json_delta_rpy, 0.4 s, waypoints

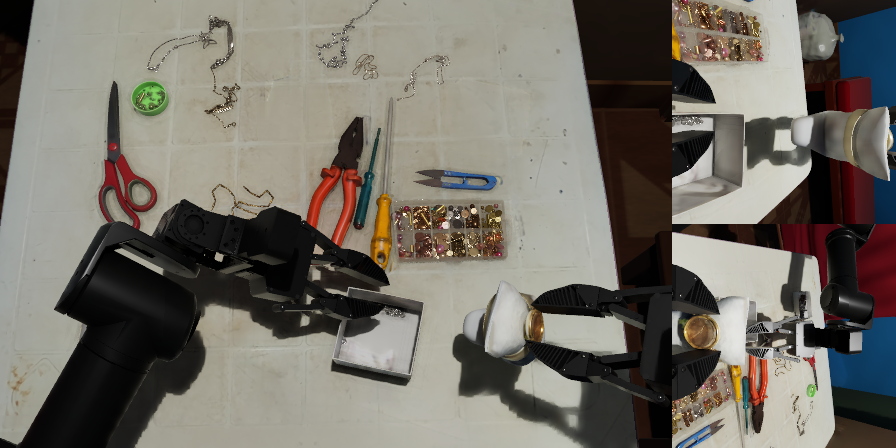R 261 -141 192, 20 84 -50, 97 -23 1, 33. L 317 25 64, -18 -85 -50, -98 21 0, 25. Camera 155 12 877, 29 7 -95, 2 -100 -6

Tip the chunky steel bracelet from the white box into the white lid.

{"right": {"position": {"x": -0.1, "y": -0.2, "z": -0.2}, "grip": 0.00}, "left": {"position": {"x": -3.7, "y": -17.8, "z": -11.7}, "rotation": {"roll": -0.3, "pitch": 0.0, "yaw": 0.0}, "grip": 0.05}}
